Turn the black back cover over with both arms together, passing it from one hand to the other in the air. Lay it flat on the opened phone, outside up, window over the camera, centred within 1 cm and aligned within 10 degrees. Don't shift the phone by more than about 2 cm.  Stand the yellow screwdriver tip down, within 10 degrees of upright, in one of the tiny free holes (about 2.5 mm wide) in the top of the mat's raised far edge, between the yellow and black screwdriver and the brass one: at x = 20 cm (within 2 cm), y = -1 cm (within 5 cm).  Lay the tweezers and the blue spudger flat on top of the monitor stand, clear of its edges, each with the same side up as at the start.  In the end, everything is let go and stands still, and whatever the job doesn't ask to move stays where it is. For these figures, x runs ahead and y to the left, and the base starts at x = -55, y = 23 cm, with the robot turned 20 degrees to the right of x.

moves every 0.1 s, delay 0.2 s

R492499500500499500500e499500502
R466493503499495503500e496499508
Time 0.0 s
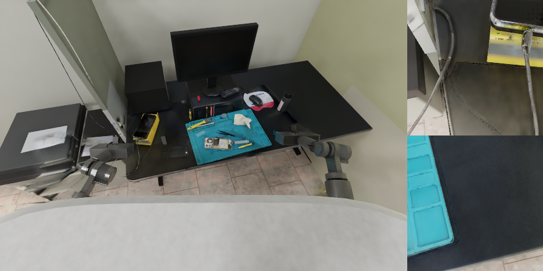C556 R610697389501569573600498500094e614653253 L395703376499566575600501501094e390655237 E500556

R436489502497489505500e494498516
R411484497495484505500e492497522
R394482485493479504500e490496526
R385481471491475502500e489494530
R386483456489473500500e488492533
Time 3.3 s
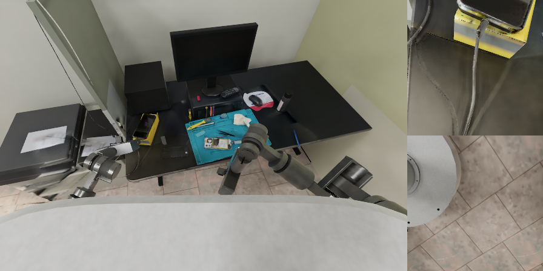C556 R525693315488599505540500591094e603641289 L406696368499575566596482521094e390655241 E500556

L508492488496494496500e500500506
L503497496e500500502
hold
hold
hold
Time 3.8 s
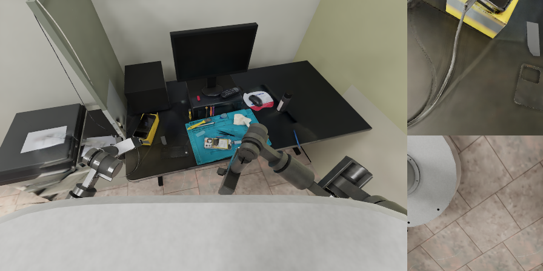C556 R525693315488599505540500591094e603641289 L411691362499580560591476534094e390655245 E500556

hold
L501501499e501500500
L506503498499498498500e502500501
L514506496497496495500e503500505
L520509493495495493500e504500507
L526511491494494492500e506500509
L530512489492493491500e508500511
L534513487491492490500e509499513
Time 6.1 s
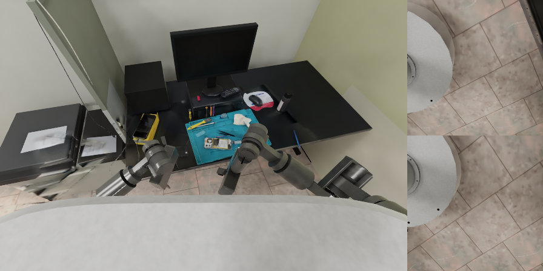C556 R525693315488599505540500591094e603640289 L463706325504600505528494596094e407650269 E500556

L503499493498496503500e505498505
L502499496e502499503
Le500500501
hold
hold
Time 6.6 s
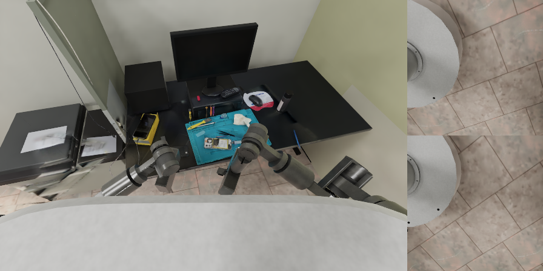C556 R525693315488599505540500591094e603640290 L466705321500600501520499598094e410649272 E500556

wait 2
B504498504
B509496507
B513494509
B516493511
B517493512
B517493513
B517492513
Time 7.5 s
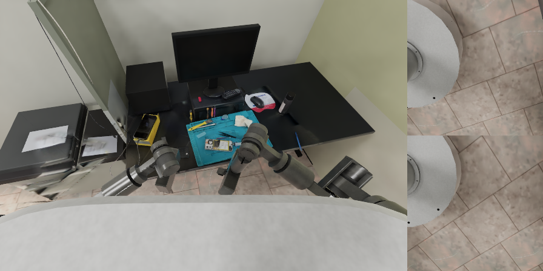C556 R522691316488599505539500592094e601638291 L463703321500600501519499598094e408646271 E500556

B517492513
B517492513
B517492513
B517492513
B517492513
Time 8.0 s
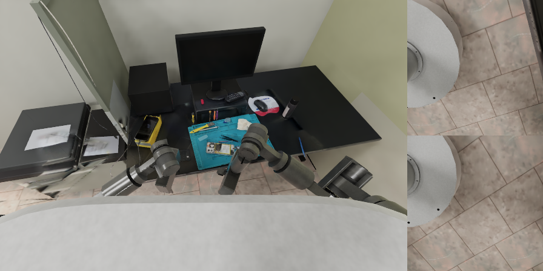C556 R524694316488599505541500591094e602641290 L465706322500600501521499598094e409649274 E500556

B517492512
B518492512
B518492512
B518492513
B517492513
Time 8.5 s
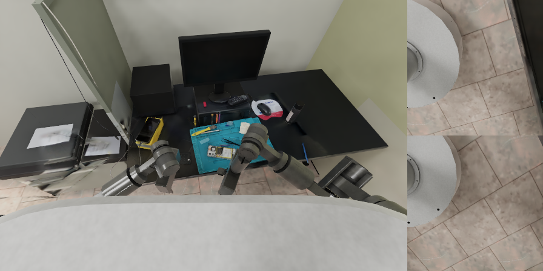C555 R524690318488599505541500591094e602637292 L465702324500600501520499598094e409645275 E500556

B517492513
B517493513
B517493513
B517493513
B517492513
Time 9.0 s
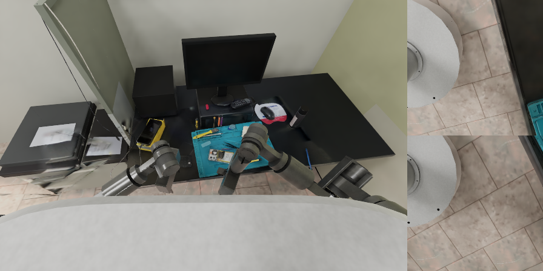C555 R524695316488599505540500592094e603642291 L465707321500600501520499598094e410650273 E500556

B517492513
B517492513
B517492513
B517492513
B517492513
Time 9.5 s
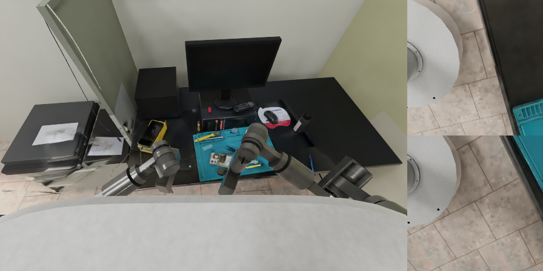C557 R524696319488599505540500591094e602643293 L464708324500600501520499598094e409651276 E500556

B517492513
B517492513
B517492512
B517492512
B517492512
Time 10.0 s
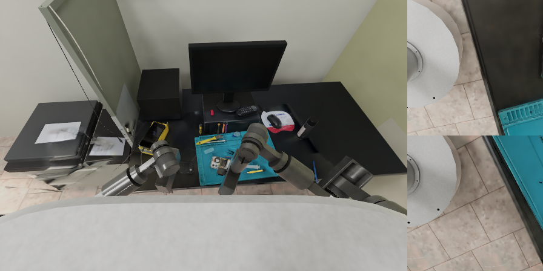C556 R520694317488599505542500591094e599641290 L461705324500600501522499598094e405649276 E500556

B517492513
B517492513
B517492513
B517492513
B517492513
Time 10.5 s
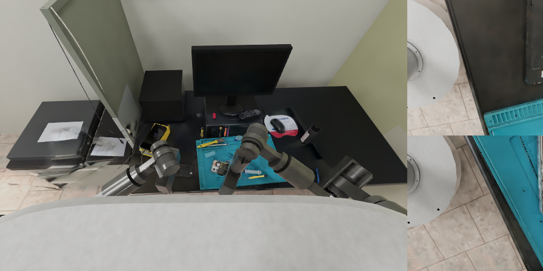C556 R527693314488599505540500592094e606640289 L468704319500600501520499598094e412648270 E500556

B517492513
B517492513
B517492512
B517492512
B517492513
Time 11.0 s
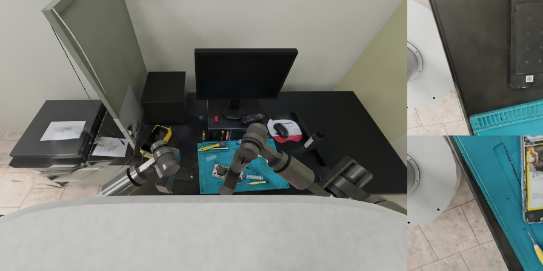C556 R525693311488599505540500592094e604640286 L466705317500600501519499598094e411648268 E500556

B517492513
B517492513
B517492513
B517492513
B517492513
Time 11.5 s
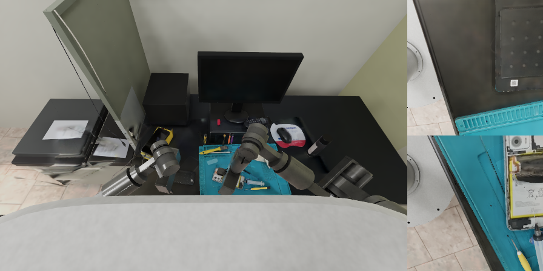C556 R522695317488599505540500591094e601642291 L463707322500600501520499598094e407651274 E500556

B517492512
B517492512
B517492513
B517492513
B517492513
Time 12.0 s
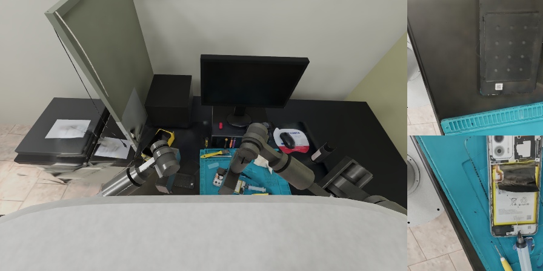C556 R525694321488599505541500591094e603641294 L466706327500600501521499598094e409650279 E500556

B517492513
B517492513
B517492513
B517492512
B517492513
